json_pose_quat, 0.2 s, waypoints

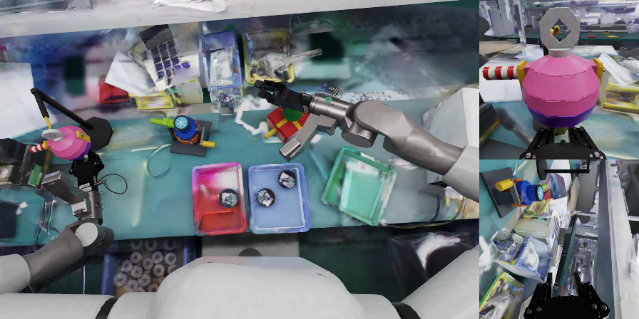R 486 -29 265, 49 83 -27, 7 27 96, 36. L 364 492 132, 94 30 -13, 31 -95 1, 20. Camera 138 3 855, 27 4 -96, 1 -100 -4
{"right": {"position": [0.486, -0.029, 0.265], "rotation": [0.183, 0.181, 0.776, 0.576], "gripper": 0.036}, "left": {"position": [0.364, 0.492, 0.132], "rotation": [0.099, -0.743, -0.120, -0.651], "gripper": 0.020}}

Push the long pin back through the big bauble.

{"left": {"position": [0.366, 0.495, 0.132], "rotation": [0.100, -0.743, -0.122, -0.651], "gripper": 0.000}}
